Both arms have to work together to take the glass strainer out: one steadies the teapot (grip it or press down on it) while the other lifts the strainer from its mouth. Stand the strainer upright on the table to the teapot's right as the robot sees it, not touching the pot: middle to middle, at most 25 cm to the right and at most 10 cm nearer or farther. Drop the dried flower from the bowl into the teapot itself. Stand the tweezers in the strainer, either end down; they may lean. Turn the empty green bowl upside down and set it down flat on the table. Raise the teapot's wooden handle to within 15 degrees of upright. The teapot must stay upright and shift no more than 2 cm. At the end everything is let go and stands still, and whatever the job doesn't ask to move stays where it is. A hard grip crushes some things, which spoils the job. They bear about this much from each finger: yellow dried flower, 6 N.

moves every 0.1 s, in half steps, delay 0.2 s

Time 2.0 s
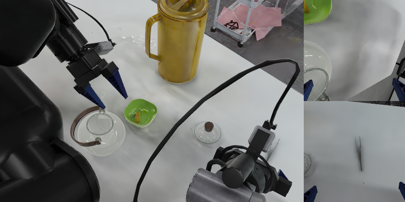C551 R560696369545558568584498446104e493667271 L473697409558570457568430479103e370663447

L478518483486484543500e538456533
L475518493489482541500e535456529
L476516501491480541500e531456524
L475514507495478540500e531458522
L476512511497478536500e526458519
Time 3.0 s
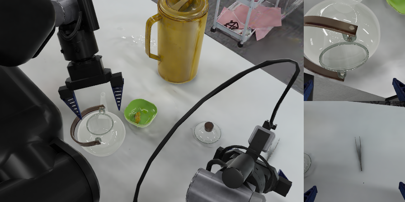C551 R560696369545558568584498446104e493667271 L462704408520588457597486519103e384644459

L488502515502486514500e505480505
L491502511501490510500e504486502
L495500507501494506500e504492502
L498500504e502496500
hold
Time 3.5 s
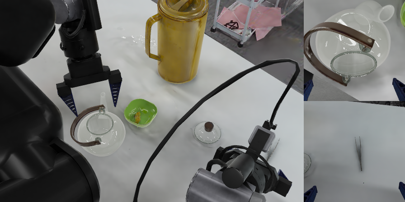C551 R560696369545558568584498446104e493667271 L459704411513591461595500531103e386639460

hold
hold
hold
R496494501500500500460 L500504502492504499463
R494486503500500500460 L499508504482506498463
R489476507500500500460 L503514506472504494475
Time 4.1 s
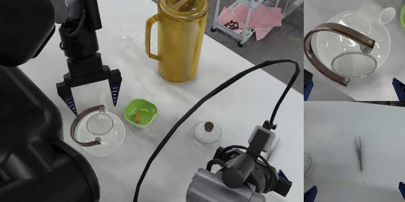C551 R559696369545558568584498446091e493667271 L458704411512590459596500529091e386640460

R487470508500500498460 L507516505465506491494
R485468508500500498463 L507518507463506493500
R485468508500500500478 L505520507463506493500
R485466508500498498492 L505520507463506493500
R485468508 L505520509463506493500
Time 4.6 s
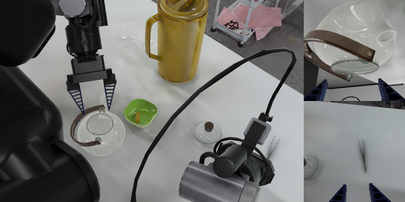C551 R556690370545558568584499445024e495666271 L459708412513573433598501520067e386648457

R483470508 L507518509467506494500
R483468510 L505520509469506494500
R485468510 L505520507478502495500
R485468508 L505520505490500499500
R489480505 L502512502
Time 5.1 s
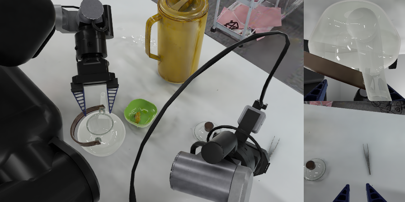C551 R552683372545558568584498446023e497665272 L459712413511553416599500513067e393657453

R491482505 L502508498
R491482505 L500508500
R491478507 L500508498
R494488503 L500508500
R494490503 L500506500e503490504
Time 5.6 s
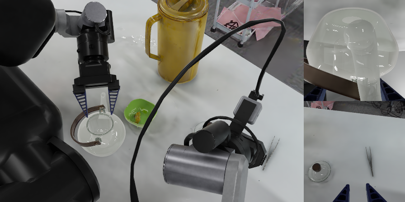C551 R550678373545557568584498446023e500663273 L460714413511550414599500513067e396659451

R494490503 L500506500e501490506
R494488503 L498508502
R496490501 L498506500
R496490503 L498506500
R496490503 L500506500
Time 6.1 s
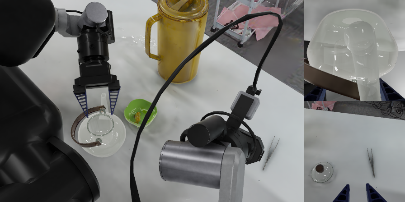C551 R548675374545557568584498446023e502662274 L460714413511550414599500513067e397658451

R496494501 L500506500
L498506500
L498506500
L498506500
L498506500
L498506500
L498506500
L498506500
R497502506501502504500e505500507 L498506500
R487512521504502515500e510506517 L498506500
R475524541509502527500e514514534 L498506500
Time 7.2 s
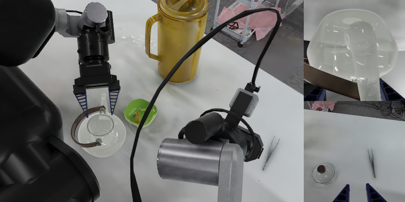C551 R548674375545557568584499446023e504662276 L460714413511550414599500513067e397658451

R458534563511502538500e518522551 L498506500
R437540583510500548500e524524568 L498506500
R414542600509498558500e527522584 L500506500
R393540611504498563500e530518599 L500506500
R370536614496494564500e530510613 L498506500
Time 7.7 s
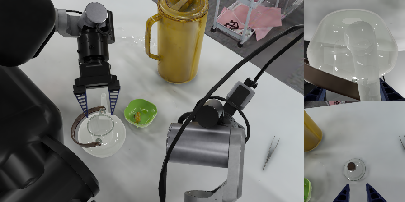C551 R534682392523564573577534446023e508665290 L460714413511550414599500513067e397658451

R350532612486490563500e526498624 L498506500
R336528600476490557500e521486634 L498506500
R328526583466490548500e515474637 L498506500
R329526559459488539500e506462638 L500506500
R340528534452490526500e497450633 L500506502
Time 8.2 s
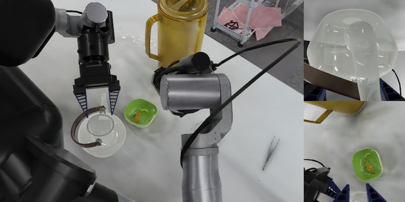C551 R499690416484575564553561442023e513665316 L460714413511550414599500513067e397658451

R361532512448496511500e486442625 L498506502
R388534496448500499500e479436616 L498506500
R415534483449502489500e471432603 L498504500
R444534479454506480500e466434590 L498506500
R469530478461510475500e464438574 L500506502
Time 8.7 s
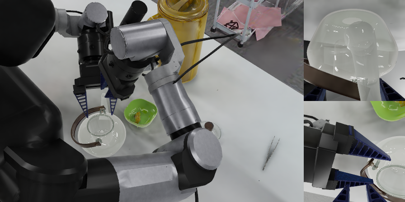C551 R461698419470593522546534418023e510651349 L460714413511550414599500513067e397658451

R489524478467512474500e466446560 L500504502
R502518484477512475500e470456545 L498504502
R505512491484510480500e476468531 L498504500
R505506495491506489500e486480518 L498506500
R502502498497502496500e493492507 L500504500
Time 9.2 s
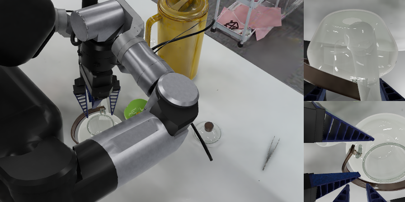C551 R457703415489599500541504409023e503639363 L460714413511550414599500513067e397658451

L500504500
L498504500
L498504500
L500504500
L500504500
L498504500
L498504500
L500504500
R502512498 L500504500
R504524497 L498504500
R503530494 L498504500
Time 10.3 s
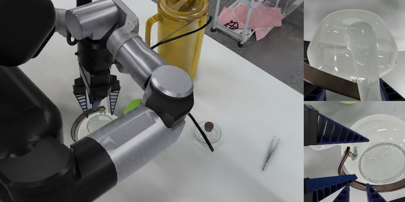C551 R457704414493600497539500408023e502637365 L460714413511550414599500513067e397658451

R503526494e509488495 L500504500
R502522496e510482497 L500504500
R506514499 L498504500
R500512498 L498504500
R500512500 L500504500
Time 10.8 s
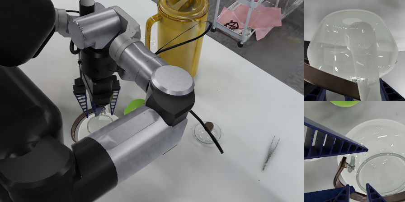C551 R458710413493600497539500408023e503637364 L460714413511550414599500513067e397658451

R500514498 L500504500
R500514498 L498504502
R500512500e502494500 L498504500
R498510500e502490502 L500504500
R502504500 L500504500
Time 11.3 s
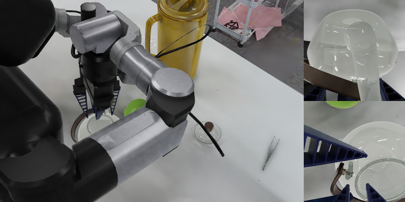C551 R458713413493600497539500408023e503638364 L460714413511550414599500513067e397658451

L498504500
L498504500
L500504500
L500504500
L498504500
L498504500
L500504500
R500500500500500500478 L500504500
R500500500500500500478 L498504500
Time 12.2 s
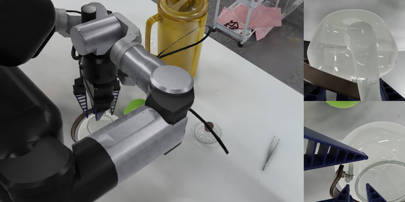C551 R458714413493600497539500408023e503637364 L460714413511550414599500513067e397658451

R500500500500500500490 L498504500
R500502500500500500495
R500502500500500500495
R500500500500500500495
R500492500
R500482500
R500458500
R500442502
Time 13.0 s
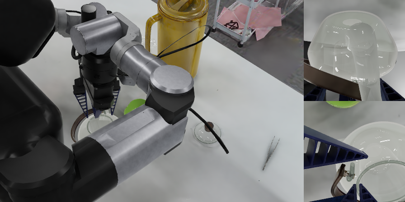C551 R458713413493600497539500408006e503636364 L460715413512550414599500513067e397658451

R499430504
R500424502
R499432504e501446504
R499444504e499448504
R501470504
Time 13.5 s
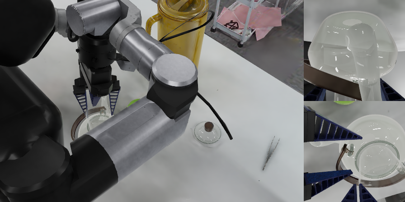C551 R458696413492600497539500408005e504628365 L460715413512550414599500513067e397658451

R502490502
hold
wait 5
R515500478500490500496
R530500455500480500496
R538504440500476500496
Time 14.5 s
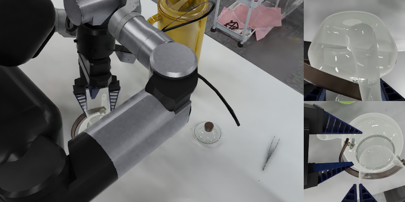C551 R459693413493600497540500409005e505623364 L460715413512550414599500513067e397658451

R538504438500476500496
R538504436498474500496e540486453
R523502461500484500496e524482471
R525506463500484500496
R531510450500476500496
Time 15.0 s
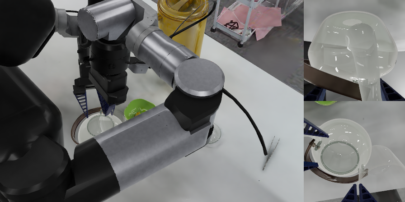C551 R469693398494600496558500418005e516622353 L460715413512550414599500513067e397658451

R538514440498476500496
R530534452500478500496
R527554463500480500496
R516554470500484502496
R513558479500488500496
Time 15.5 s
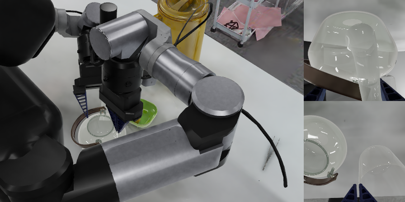C551 R477699387495600495573500432005e521623344 L460715413512550414599500513067e397658451

R508562485500490500496e501524492
R504558486498490502496
R503542490498492500496
R501534496
R498530498
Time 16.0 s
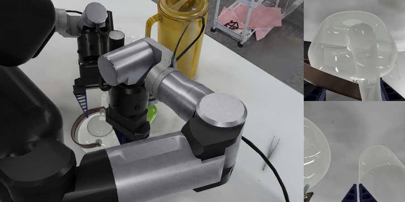C551 R480712383496600494579500438005e522629341 L460715413512550414599500513067e397658451

R500526498500498502496
R500522498
R500518498
R498516498
R498514500
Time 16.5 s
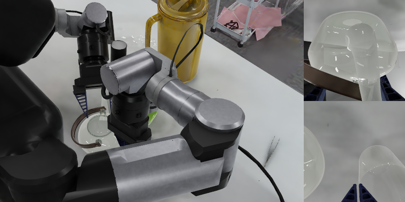C551 R481718383495600494579500439005e522632340 L460715413512550414599500513067e397658451

R496516499
R498516502
R498512500
R498506500
R498504500
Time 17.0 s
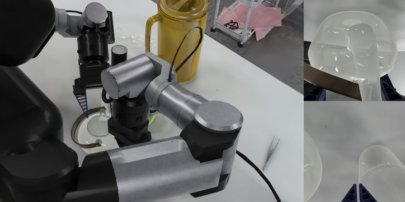C551 R481721383495600494579500439005e522634340 L460715413512550414599500513067e397658451

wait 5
R498500500500498500530
R498500500500498500530
R500500500500500500522
R500500500500500500505
hold
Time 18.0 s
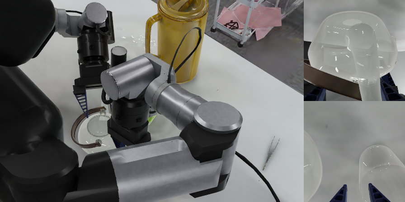C551 R480721383495600494580500440031e522634340 L460715413512550414599500513067e397658452

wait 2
R500484500 L499482508
R500468500 L500460514
R502446502 L514430518
R502436502 L526412517
R502434502 L536410517
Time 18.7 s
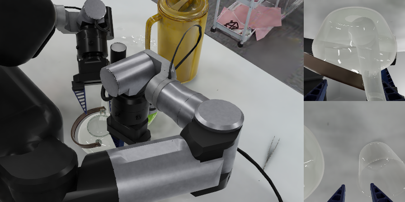C551 R480717383495600493580500440034e522632340 L460711415511551414599501514067e396656453

R500438500 L541418513
R502456502 L533440508
R502472502 L522460503
R500488500 L510480501e509480505
R500494500 L506488499e503484504
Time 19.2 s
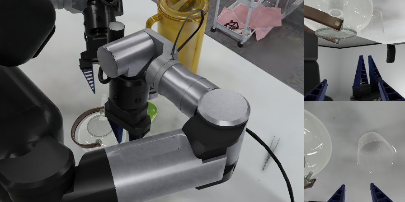C551 R480703383495600494580500440034e523625340 L467693419511551415599501513067e401648455

hold
L502496500
L502494500
L502494500
L502496500
hold
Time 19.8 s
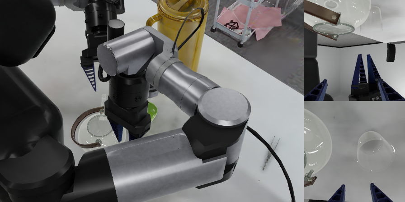C551 R480703383495600494580500440034e523624339 L468692419511550414599500513067e402646456

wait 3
R503504504502500500500e502502496
R512512520507502505500e506504487
R527522540517504510500e512510471
R550532553525506511500e516516456
R575540560531508510500e517518446
R605544562536508505500e516520438
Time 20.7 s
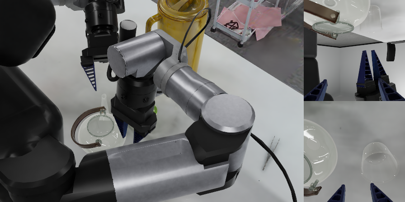C551 R485706390489599505579512440034e525626334 L468691418511550414599500513067e402646456

R638546554537508497500e513520431
R667544538538508487500e511518427
R692542515537506477500e508512422
R704536484532504468500e504508422
R705530456523502463500e499506427
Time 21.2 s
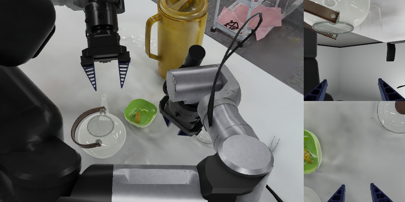C551 R517715403494593537578527444034e528629319 L468691418511550414599500513067e402646456

R694520436517500460500e496502435
R673510428511498459500e494500441
R641506425505498464500e494498453
R603502439504498472500e494498465
R562500460500498482500e497498479
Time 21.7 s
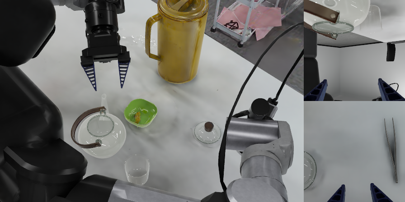C551 R568719390525580554586506450034e528630302 L468691418511550414599500513067e402646456

R523502481499500494500e499500492
R504502497
hold
hold
hold
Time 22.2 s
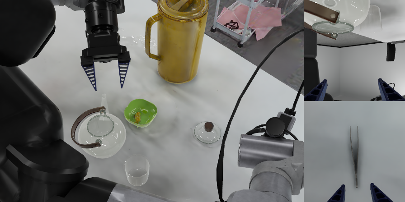C551 R576719384531578554587500450034e527629298 L468691418511550414599500513067e403645456

hold
L504508497506500503500e506496499
L517532490523504511500e527484497
L530558486544510518500e551468493
L546570490562514518500e572454487
L554570507575514514500e577442482
L559556526578512504500e574434477
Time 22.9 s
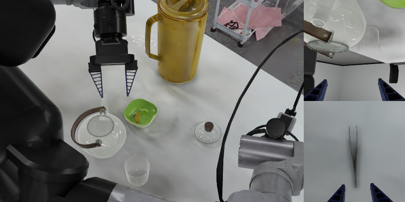C551 R576719384531578554587500450034e527629298 L474703418501574432599508511067e410640454

L560538538571512495500e562436476
L552518537558510491500e547448478
L535506525537508493500e528466483
L513502508515504496500e511486493
hold
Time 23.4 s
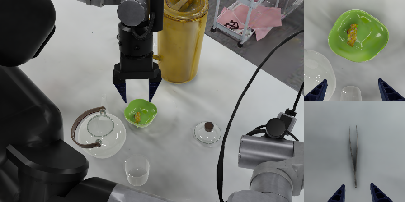C551 R576719384531578554587500450034e527629298 L487711425500598479600501506067e424628450

hold
hold
hold
R503516508504500497500 L497508506507504507463
R508532517509498495500 L495518509513508512463
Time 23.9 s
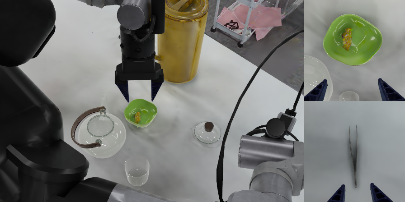C551 R576719384531578554587500450034e527630298 L488711426501598483600500505067e426626448

R507552523509498495500 L493528509518514514476
R513560524511500493500 L490536515522516517494
R508558519509500495500 L493548509518512514500
R507550507506500497500 L495554507511506509500
R506526503 L495538505505502505500
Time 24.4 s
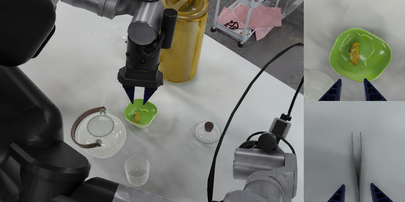C551 R578729390534571561587500451034e526638302 L487718428489599497599511497031e433628443

R502520498 L498534502
R502516500 L500534500
R498518500 L496536498
R500510498 L498522500
R500504500 L498518500
